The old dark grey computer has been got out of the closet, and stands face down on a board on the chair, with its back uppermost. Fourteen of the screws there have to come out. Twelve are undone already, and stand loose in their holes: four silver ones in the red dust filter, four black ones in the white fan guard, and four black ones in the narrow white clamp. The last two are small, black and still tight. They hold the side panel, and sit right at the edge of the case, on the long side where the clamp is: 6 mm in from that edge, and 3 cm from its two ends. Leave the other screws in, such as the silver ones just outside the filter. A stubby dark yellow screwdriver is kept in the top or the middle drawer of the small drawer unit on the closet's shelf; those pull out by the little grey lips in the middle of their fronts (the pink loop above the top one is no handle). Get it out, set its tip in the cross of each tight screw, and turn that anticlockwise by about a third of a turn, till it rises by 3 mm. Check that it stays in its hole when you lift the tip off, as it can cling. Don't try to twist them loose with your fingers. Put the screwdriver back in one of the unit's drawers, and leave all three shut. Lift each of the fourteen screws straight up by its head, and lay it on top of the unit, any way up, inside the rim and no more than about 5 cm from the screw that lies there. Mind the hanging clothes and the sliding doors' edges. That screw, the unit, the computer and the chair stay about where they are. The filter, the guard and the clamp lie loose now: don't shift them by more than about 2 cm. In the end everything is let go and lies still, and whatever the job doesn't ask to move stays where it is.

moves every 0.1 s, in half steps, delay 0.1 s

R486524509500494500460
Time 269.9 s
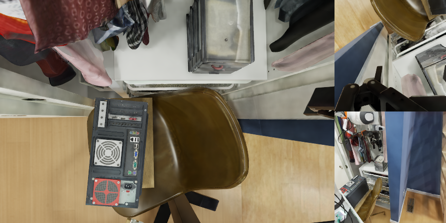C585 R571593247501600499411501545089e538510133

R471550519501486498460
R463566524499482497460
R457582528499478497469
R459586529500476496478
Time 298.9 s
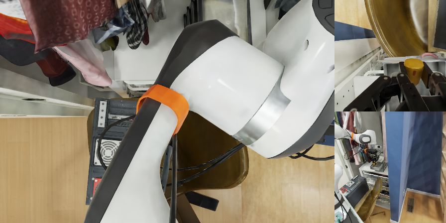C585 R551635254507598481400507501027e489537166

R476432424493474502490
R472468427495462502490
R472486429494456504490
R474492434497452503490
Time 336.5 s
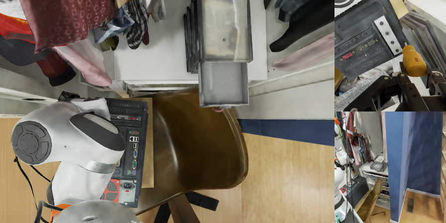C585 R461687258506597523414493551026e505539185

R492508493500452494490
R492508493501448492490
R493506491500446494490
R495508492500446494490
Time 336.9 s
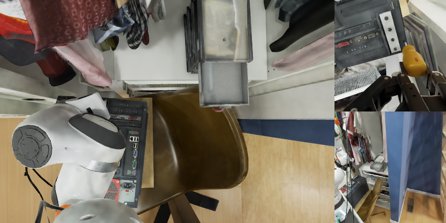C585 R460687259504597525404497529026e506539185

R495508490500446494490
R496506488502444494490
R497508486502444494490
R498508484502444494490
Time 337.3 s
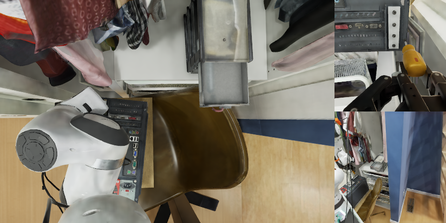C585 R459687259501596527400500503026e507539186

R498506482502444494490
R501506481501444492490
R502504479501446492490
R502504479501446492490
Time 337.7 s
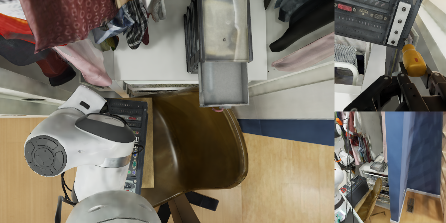C585 R458687259496596529403504476026e509539187

R503504480501446492490
R503504480501444492490
R503506482502444490490
R505506482500444489490
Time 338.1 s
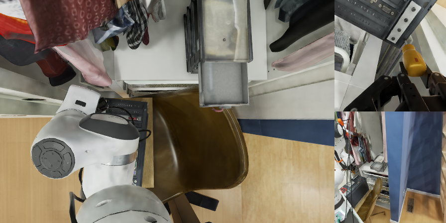C585 R457687258492595529413508451026e511539189

R505504481500446489490
R505504481500446489490
R506504483500444489490
R506506483500444489490
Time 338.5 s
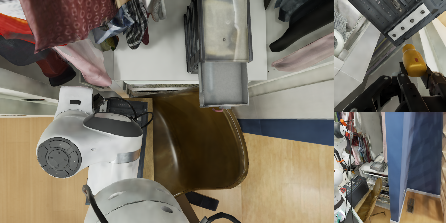C585 R457687257489595528430512430026e515540191

R508506484501444487490
R508508484501444487490
R510508485501444485490
R512508485501446487490
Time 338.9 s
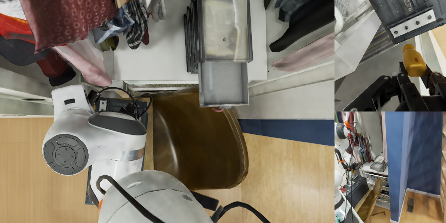C585 R456686256485596525452515414026e519540193

R514508486502446488490
R518506486502444490490
R520506486503444493490
R522506487502444494490
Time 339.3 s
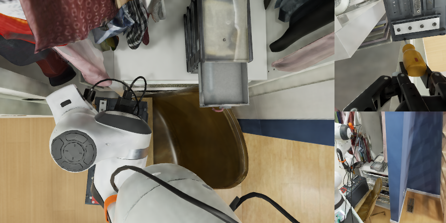C585 R456686255481596522477518404026e525541195

R523506490504444495490
R525506490503444497490
R524506492505444498490
R522504493503458499490
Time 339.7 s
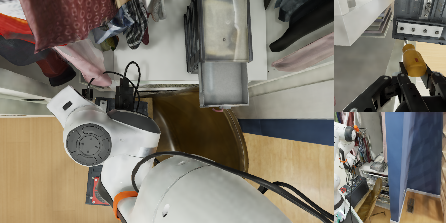C585 R457686254475595518503520402026e532543198

R519504495501474496490
R517502496501486496490
R514502497500492494490
R500500500500500500490
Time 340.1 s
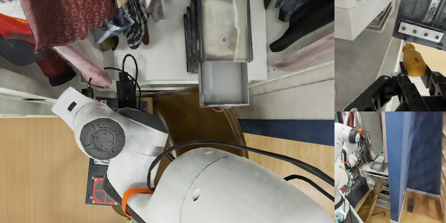C585 R458686254472595516512520403026e537545200

hold
R500498500
R501496498
R501494498
R501494498
R501494498
R503494499
R503494499
R503494499
R503494499
R503494499
R503494499
R503496499
R503492497
R503490497
R503486497
R504484495
R504478495
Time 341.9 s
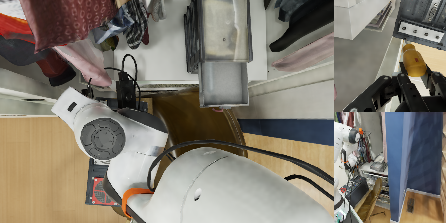C585 R458686254471594516512520403026e537545200

R503474493
R503468493
R504462491
R504464491
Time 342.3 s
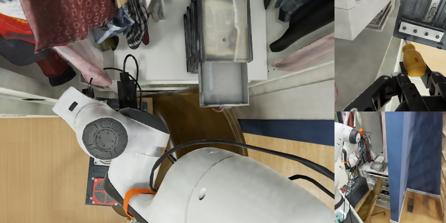C585 R458685254470594516511520403026e539545200

R504468491
R509474488502498494490
R509476486500498494490
R509476486500498494490
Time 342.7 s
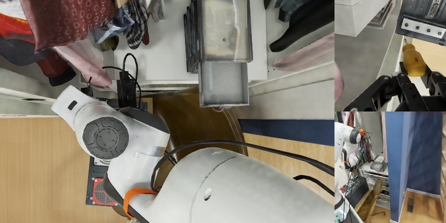C585 R457684254469594516510520403026e540544199

R509476486500498494490
R511480487500498494490
R512484490500498494490
R511490494
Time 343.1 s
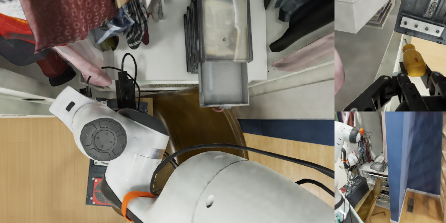C585 R458682253471594516512520403026e540543198

R508494497
hold
hold
R497504503
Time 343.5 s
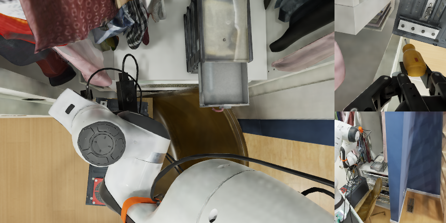C585 R459681252472595516512520403026e540541197

R495504502
R495504502
R495504502
R495504502
R495504502
R495504502
R495504502
R495504502
R494502504
R494502504
R496500505
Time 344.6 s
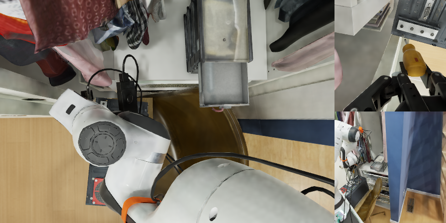C585 R459681252472595516512520403026e540541197

R496500505
R499500504
hold
hold
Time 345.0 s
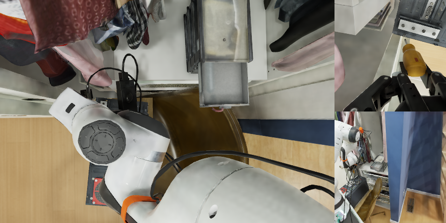C585 R459681253472595516512520403026e540541197

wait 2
R500500496e494498498
R497500486497504501490e499496497
R494500470494508500490e503496497
R493500450489514502490e512494496
R494500427485520501490e522492493
R500498410481524499490e531488491
